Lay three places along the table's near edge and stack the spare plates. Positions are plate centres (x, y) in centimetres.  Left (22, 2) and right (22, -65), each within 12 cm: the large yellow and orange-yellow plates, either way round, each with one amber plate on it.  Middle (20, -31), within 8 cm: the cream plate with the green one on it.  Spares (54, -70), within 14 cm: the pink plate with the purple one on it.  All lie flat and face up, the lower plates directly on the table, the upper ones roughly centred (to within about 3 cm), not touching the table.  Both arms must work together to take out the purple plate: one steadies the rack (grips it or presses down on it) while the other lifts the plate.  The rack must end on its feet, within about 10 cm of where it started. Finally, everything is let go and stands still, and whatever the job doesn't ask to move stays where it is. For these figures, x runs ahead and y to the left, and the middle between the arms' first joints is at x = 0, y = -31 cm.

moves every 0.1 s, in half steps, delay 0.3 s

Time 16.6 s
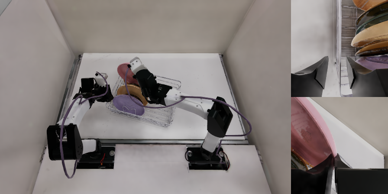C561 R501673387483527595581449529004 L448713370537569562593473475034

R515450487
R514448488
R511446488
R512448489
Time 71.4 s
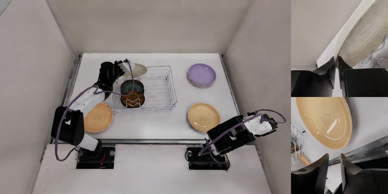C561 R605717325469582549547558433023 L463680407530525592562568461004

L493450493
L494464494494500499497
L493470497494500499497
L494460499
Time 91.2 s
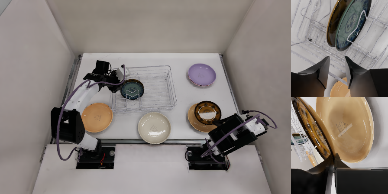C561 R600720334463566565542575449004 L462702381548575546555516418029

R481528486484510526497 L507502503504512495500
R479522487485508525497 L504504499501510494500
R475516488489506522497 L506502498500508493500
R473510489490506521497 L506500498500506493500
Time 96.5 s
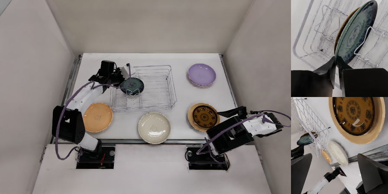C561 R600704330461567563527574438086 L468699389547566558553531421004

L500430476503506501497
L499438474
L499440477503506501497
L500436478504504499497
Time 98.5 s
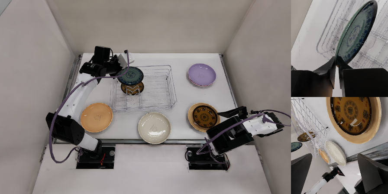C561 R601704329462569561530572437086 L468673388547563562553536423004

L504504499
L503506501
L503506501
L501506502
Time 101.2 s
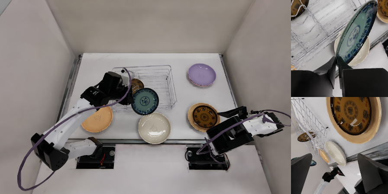C561 R601704329462569561530572437086 L486685347556570544581465452004

L530540451472458476497
L529540454473458475497
L531542460473456475497
L530546463475454474497
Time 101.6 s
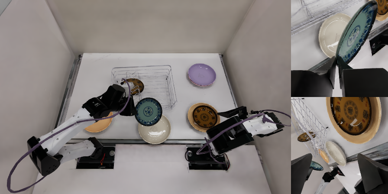C561 R601704329462569561530572437086 L490692335558572539582452468004

L532548469475452474497
L535550474475450474497
L536552485475446474497
L535554495475442474497
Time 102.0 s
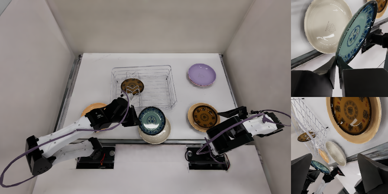C561 R601704329462569561530572437086 L495701322561572534578439489004

L527534511484452480497
L522532521485452481497
L521530527488454482497
L517538525487456485497
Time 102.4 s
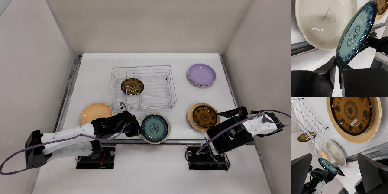C561 R601704329462569561530572437086 L499710315561572533574433509004

L510530522492466491497
L508520526494470492497
L507516529498472489497
L502522525497474492497
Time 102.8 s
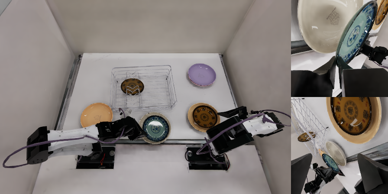C561 R601704329462569561530572437086 L501717314560572536566431529004

L499528523498476497497
L500522522499478496497
L501520523499478496497
L499522523499478496497
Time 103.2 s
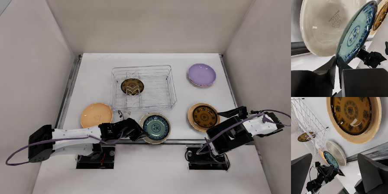C561 R601704329462569561530572437086 L503720315560571538560430537004

L497518521501480497497
L496512519503484498497
L496506519504486499497
L496506519506488501497
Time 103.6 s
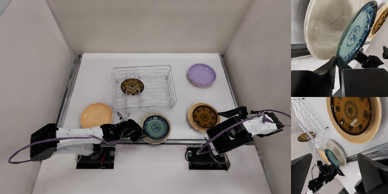C561 R601704330462569561530572437086 L503723316559571538556430544004

L493508519507488503497
L492508517507490503497
L493508514505492504497
L495506511504494502497
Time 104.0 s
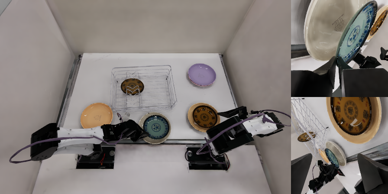C561 R601704330462569561530572437086 L504723317559570539554429546004

L497502507
hold
hold
hold
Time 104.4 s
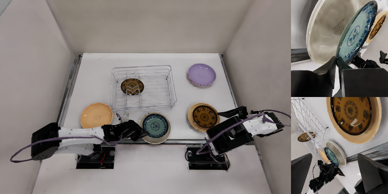C561 R601704330462569561530572437086 L503724318557570543553429546004

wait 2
L501516497
L503530498500500500497
L503544498501498502497
L506546498
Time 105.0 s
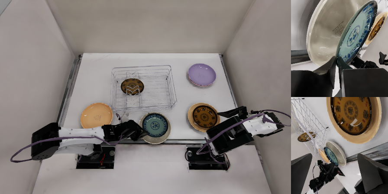C561 R601704330462569561530572437086 L503724319556570544553429546004

L511522502
L512502507504496492497
L509494506502498496514
L507492507501498497507
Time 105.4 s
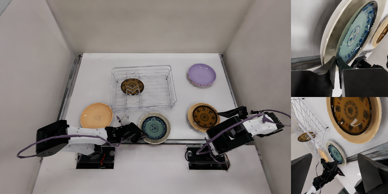C561 R601704330462569561530572437086 L502732318554572543555431547004

L507492507500498500514
L506492506500498500505
L497478495500500500507
L485464488
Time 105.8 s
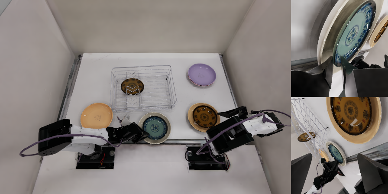C561 R601704330462569561530572437086 L503732318556570545553429546013

L480444485
L476432482
L478432489498498508500
L478438493496498515500
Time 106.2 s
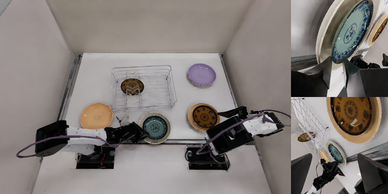C561 R601704330462569561530572437086 L503730318556569545552428546019

L464454517505508528500
L452466540515518536500
L442472556522530543506
L439472556525538544506
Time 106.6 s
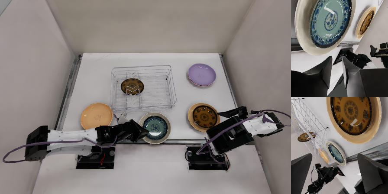C561 R601704330462569561530572437086 L503714316561564546547424545019

L448468548526550545507
L451468543528554544500
L454472543526556545505
L454474543526558543500
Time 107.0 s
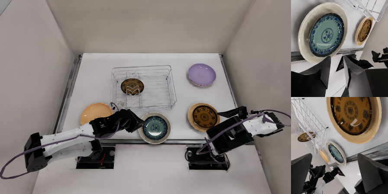C561 R601704330462569561530572437086 L496707328553567552559427534025

L455474545526558543505
L455476547527558540500
L458478548527558540505
L458480552527558537500
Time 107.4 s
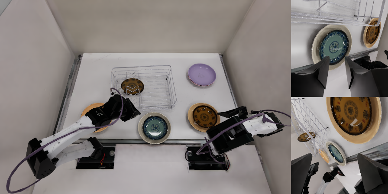C561 R601704330462569561530572437086 L489701339549569553576436512030

L459484554527556537500
L459484557528556534500
L458488560528556534505
L459488564529556531505
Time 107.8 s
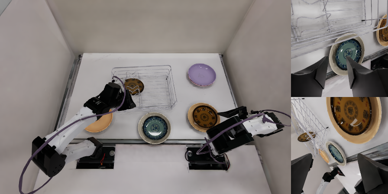C561 R601704330462569561530572437086 L482698350547571553587452488035

L460494566529556531500
L461496567530556530500
L462496569532556529500
L464494572533554528500
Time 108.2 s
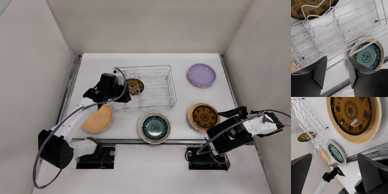C561 R601704330462569561530572437086 L475697361545571554589470465040

L469492576535554527500
L473492571533550524500
L483490557528544517500
L488490547526540514500
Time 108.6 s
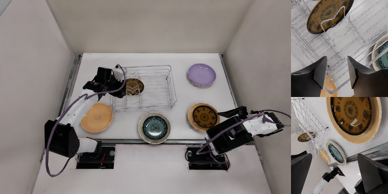C561 R601704330462569561530572437086 L468699372544573553583490445040

L494490541525536512500
L495488539522532511500
L496488537518528509500
L499486527515522504500
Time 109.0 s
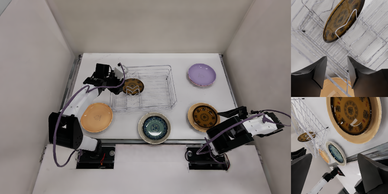C561 R601704330462569561530572437086 L463701380545572553572506431040

L501488523514522503500
L503490519514522503500
L505494521513524505500
L503500522514524507500
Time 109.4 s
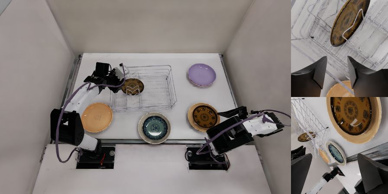C561 R601704330462569561530572437086 L462702384545571555564517425040

L503500519512522507500
L505496514508518502500
L504496507504514499500
L505494504502510496500
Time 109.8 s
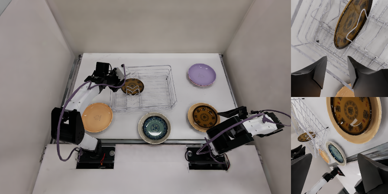C561 R601704330462569561530572437086 L462702387546569556557525422040

L504496502501508494500
L506496501498508494500
L504496499498506494500
L503498501498504497500
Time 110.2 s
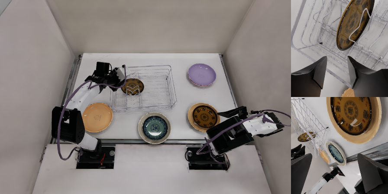C561 R601704330462569561530572437086 L462702388546569556554529421040

L504496499
L502496499
hold
L499502496
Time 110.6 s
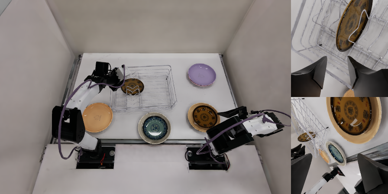C561 R601704330462569561530572437086 L462702388549568555552528419040

L498504497
hold
hold
hold
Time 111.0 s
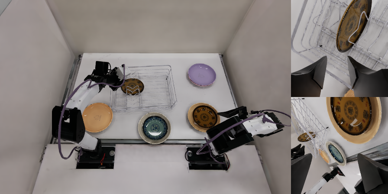C561 R601704330462569561530572437086 L463701388550568555552527419040

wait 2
L507510514503502501500
L517518529506504501500
L526528538506504501500
L531526542507504500500
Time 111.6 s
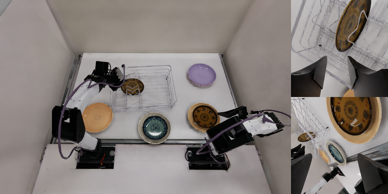C561 R601704330462569561530572437086 L463702388549568554552527419040

L535520541510502500500
L538514542512502499500
L530504530512500499488
L521498520511498498488
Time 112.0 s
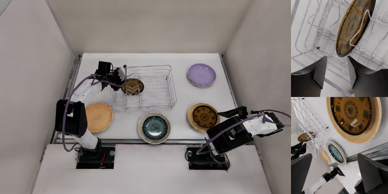C561 R601704330462569561530572437086 L464708392549570552551525418040

L512490511509496499463
L510490508507496500471
L509494503504498499483
L505494504506498501500
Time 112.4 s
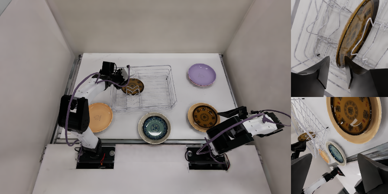C561 R601704330462569561530572437086 L467711395551569552550527417023

L505496504506498501500
L505494504506498501500
L504478499511498502497
L505462497516498502497
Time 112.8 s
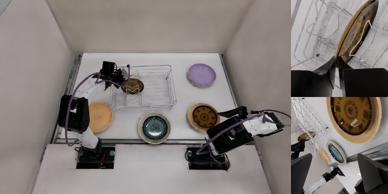C561 R601704330462569561530572437086 L468710395551568553550527418004

L502440496517498500497
L502420499516500499497
L499404503516500499497
L499394506513500498497
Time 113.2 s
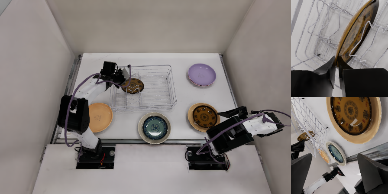C561 R601704330462569561530572437086 L468710395550568554550529418004

L501390504512500499497
L499388503510500500497
L498390501507502500497
L498396497
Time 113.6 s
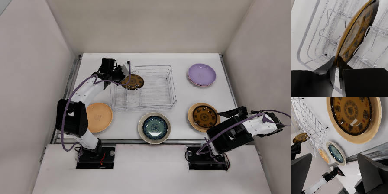C561 R601704330462569561530572437086 L469699396549564559551534421004

L496404493497502499497
L496414493493502500497
L496450491488504501497
L499490488487504502497
